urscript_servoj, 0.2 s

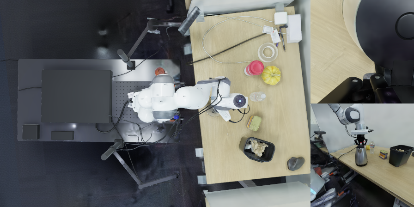R joints -25 -5 26 -144 6 140 -44, 461 7 158, 0 0 -100, -64 77 0, 30. Camera 54 -12 1997, -2 0 -100, 100 1 -2
servoj([-0.4392, -0.0844, 0.4590, -2.5060, 0.0985, 2.4487, -0.7598])
rq_move(167)

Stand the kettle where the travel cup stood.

servoj([-0.4392, -0.0844, 0.4590, -2.5060, 0.0964, 2.4487, -0.7578])
rq_move(87)
